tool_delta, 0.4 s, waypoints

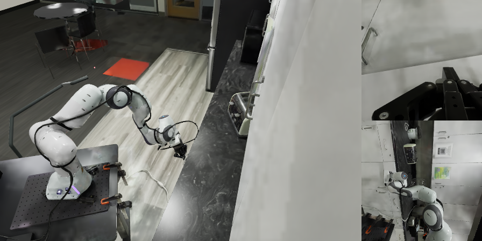R 26 1193 912, 38 89 -26, 57 0 82, 0. Camera 1050, 0 68 74, 100 0 0

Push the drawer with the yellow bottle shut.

R480509506500499499500
